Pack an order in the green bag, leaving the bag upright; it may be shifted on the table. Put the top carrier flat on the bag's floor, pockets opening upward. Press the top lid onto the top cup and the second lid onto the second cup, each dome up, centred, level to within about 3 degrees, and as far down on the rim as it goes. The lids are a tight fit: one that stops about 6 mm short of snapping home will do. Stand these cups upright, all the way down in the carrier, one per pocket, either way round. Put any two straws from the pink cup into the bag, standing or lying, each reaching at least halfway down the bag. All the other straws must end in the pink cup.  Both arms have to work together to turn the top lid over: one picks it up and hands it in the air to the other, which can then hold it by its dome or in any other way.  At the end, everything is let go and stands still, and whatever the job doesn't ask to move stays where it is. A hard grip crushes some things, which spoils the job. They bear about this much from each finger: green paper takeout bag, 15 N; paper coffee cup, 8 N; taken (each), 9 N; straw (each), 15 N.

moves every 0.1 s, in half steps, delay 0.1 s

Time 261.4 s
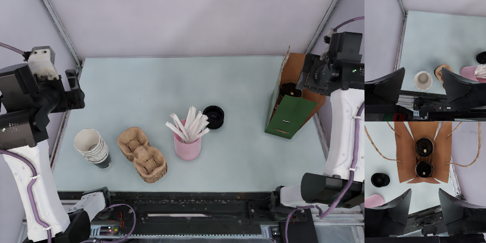C560 R596652373521574564595501468060 L413637358493553584600499509083

R501482506516502493500
R501482506513502494500
R502486513511502494500
R504486519509502496500
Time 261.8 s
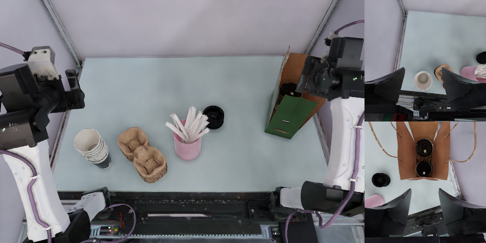C560 R595651370522571567595501468060 L413637358493553584600499509083

R506492522509502496500
R506494524507500495500
R506494524507500495500
R506490522507500495500
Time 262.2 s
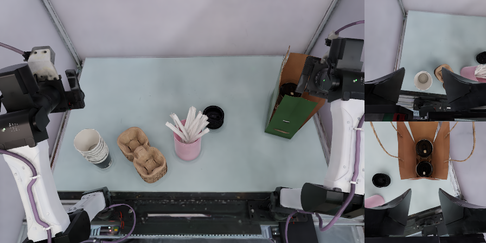C560 R595650370522570568595501468060 L413637358493553584600499509083

R506492520507500497500
R505496515
R504500511
R503502507
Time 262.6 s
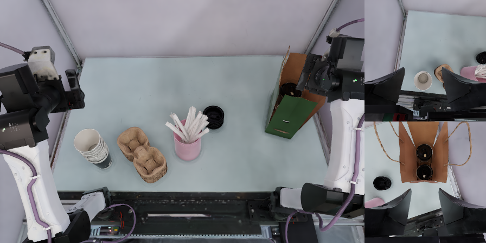C560 R595649372523567570595501468060 L413637358493553584600499509083

R501504504
R502506502
hold
hold
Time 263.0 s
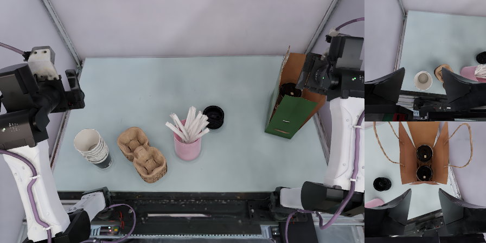C560 R595649373523568570595501468060 L413637358493553584600499509083

R501498496
R501498496
R501498496
R499498496
R499498496
R499498496
hold
R469506502498488500500
R439512508498476500500
R424516512498472500500
R414522512496466499500
R415520510498466502500
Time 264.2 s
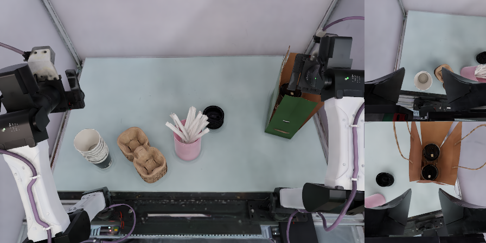C560 R588651374516569571598500478060 L413637358493553584600499509083

R420516511500468500500
R413516507500466502486
R409518505500464502486
R412518503500466502490
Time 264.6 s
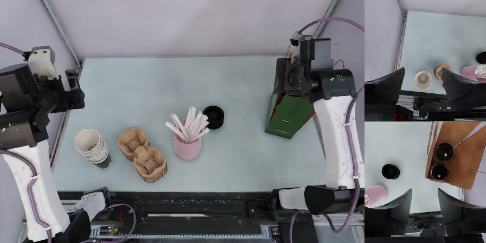C560 R576654375505571571600499494052 L413637358493553584600499509083

R409520498500464502500
R407520496499464504500
R411518495499466504500
R409518488499464504500
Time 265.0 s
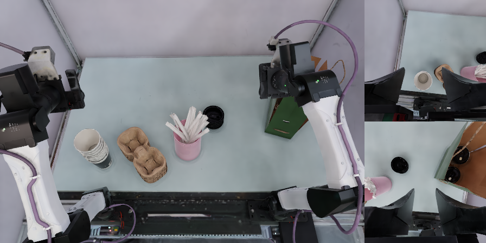C560 R563656374493572569599498512046 L413637358493553584600499509083

R407520484499464504500
R412524481498464502500
R411524474498464502487
R410522470499464504487
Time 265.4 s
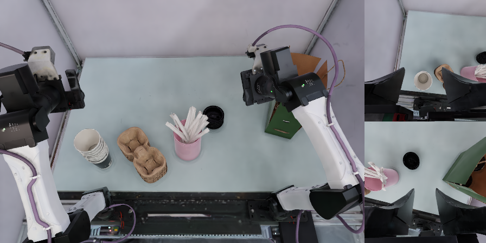C560 R550659371481573566596498529045 L413637358493553584600499509083

R414520469499466504490
R416520463499464504500
R416516459499464504500
R421518458499464504500
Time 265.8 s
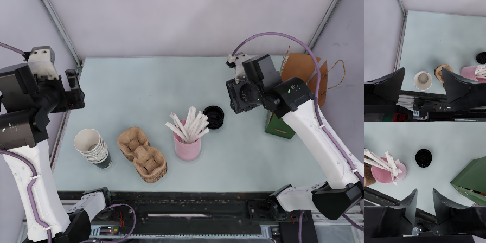C560 R538662366471574560589498545033 L413637358493553584600499509083

R420518452497464504500
R424518450497464504500
R428518449497466504500
R446514463499474504500
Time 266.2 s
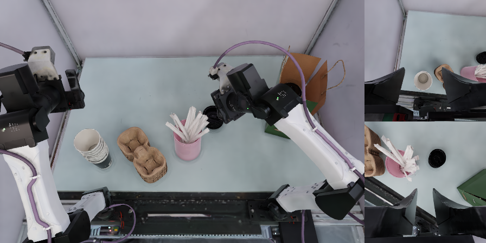C560 R527665359461575553580499560033 L413637358493553584600499509083

R456514467499478504487
R463510470499482504487
R463510470499482504490
R465508471499482504500
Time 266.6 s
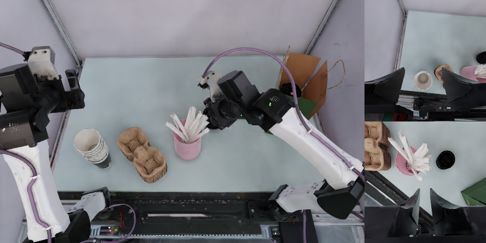C560 R521667355456575549573499568021 L413637358493553584600499509083

R471508474499484504500
R474508477497486504500
R476508477497488504500
R476506479497488504500
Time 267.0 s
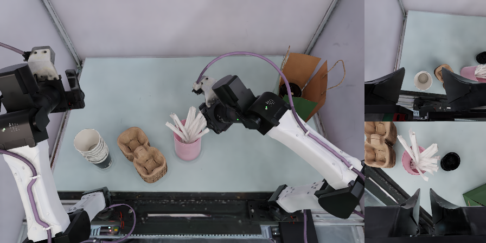C560 R517668352453576546569499572020 L413637358493553584600499509083

R476508479497488504500
R479508482497490504500
R482508486498492502500
R486508489498494502500
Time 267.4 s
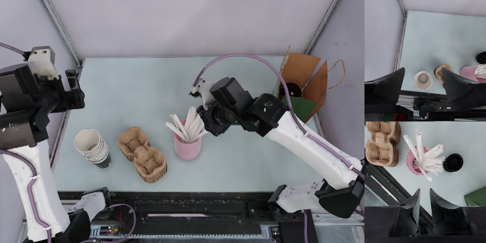C560 R515668350451575544566499575020 L413637358493553584600499509083

R489508492
R489508492
R491508494
R491506494
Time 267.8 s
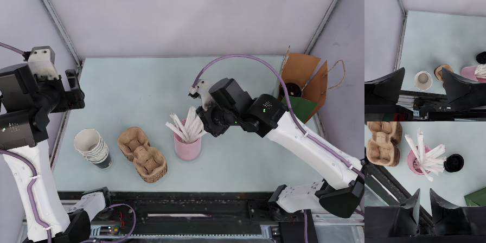C560 R515668349451575544566499575020 L413637358493553584600499509083

R493504496
R495502497
R496502497
hold
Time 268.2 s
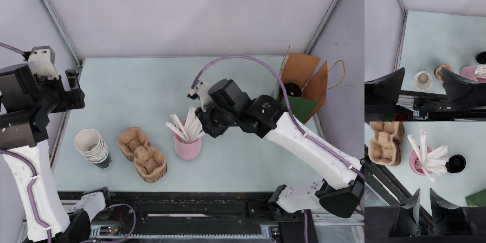C560 R514668349450575542565500576020 L413637358493553584600499509083

hold
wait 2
R507522505501494515500
R515542509504488529500
R520558510506480542500
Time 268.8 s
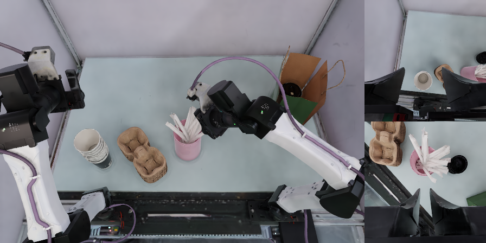C560 R514672348448575540563502577020 L413637358493553584600499509083

R519540518512478553500
R500518522519474561500
R488512520519472559500
R484502517517472548500
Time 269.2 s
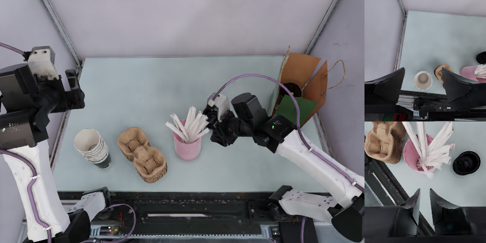C560 R521686349433565537558515580020 L413637358493553584600499509083

R478494516517476540500
R475488513516480532500
R478492510515484525500
R484494509512488521500
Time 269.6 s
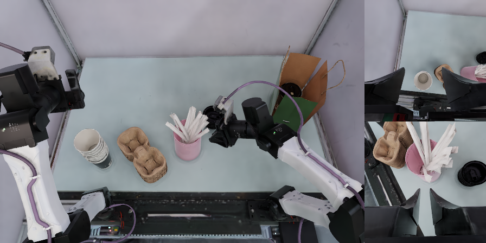C560 R519690350421551532548521585020 L413637358493553584600499509083

R488494510511490518500
R491498513509492516500
R492502511506494513500
R494506511504494511500
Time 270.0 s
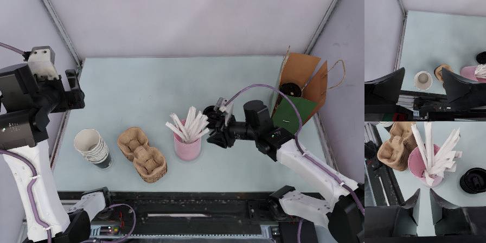C560 R518691351416544531543522588020 L413637358493553584600499509083

R496502509502496509500
R498498508503498507500
R501494506
R501496504
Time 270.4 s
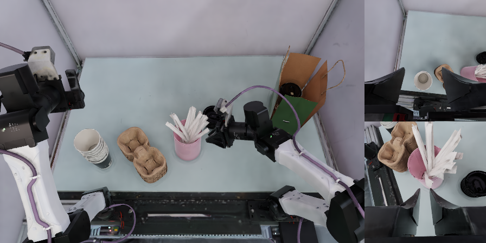C560 R517692352414541530541522589020 L413637358493553584600499509083

R504496503
R504498503
R504498503
hold
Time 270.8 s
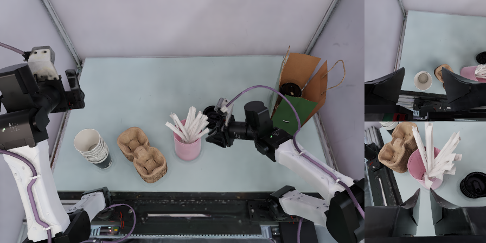C560 R517692352413540530541521589020 L413637358493553584600499509083

hold
hold
hold
R493498507
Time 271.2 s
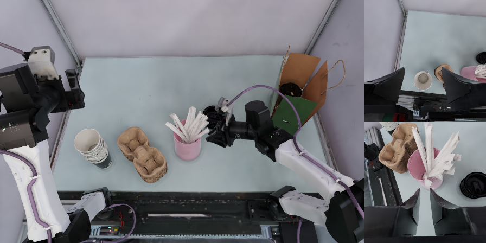C560 R517692352413540530540522589020 L413637358493553584600499509083

R488494510
R483492513
R480484517
R482476517
R478468518505502503500
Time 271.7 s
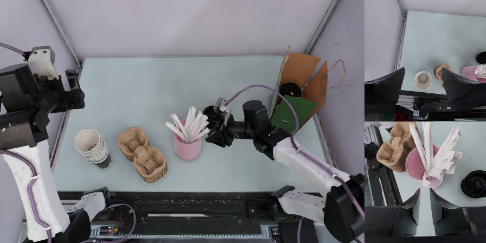C560 R516694353414542528541524588020 L413637358493553584600499509083

R476468518505502503500
R476470518
R480472517
R485476515506502501500
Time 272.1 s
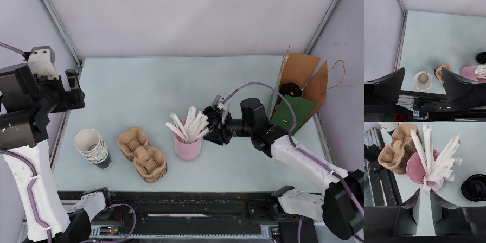C560 R514692354413541528540524589020 L413637358493553584600499509083

R487476512506502501500
R489478512506502501495
R490478510506502501495
R490478510506502501493
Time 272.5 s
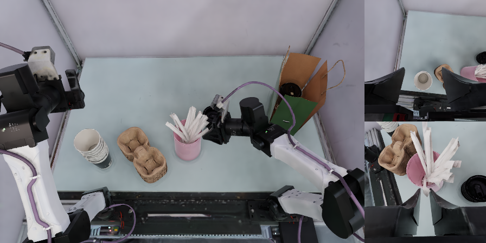C560 R514692355413541528540524589018 L413637358493553584600499509083

R492482509504502501493
R495490507502502498494
R499498504500502498495
hold
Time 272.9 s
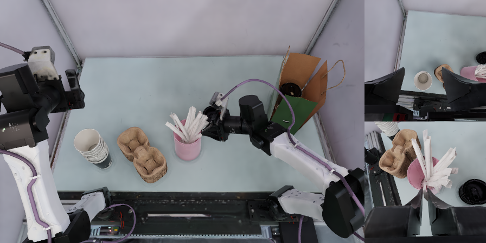C560 R512689356413539530540522589008 L413637358493553584600499509083

R502504498
R503504496
R503504496
R503504496
R503504496
R503504496
R502504498
R503504496
R503504496
R502504498
R502504498
R500504498
R500504498
R502504498
R502504498
R500502498
hold
R511484496
R519464496
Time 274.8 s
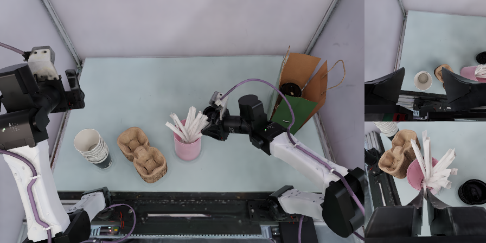C560 R512689356413540530540522589005 L413637358493553584600499509083

R527442495
R531424496
R533412496505498503500
R534412492505494505500
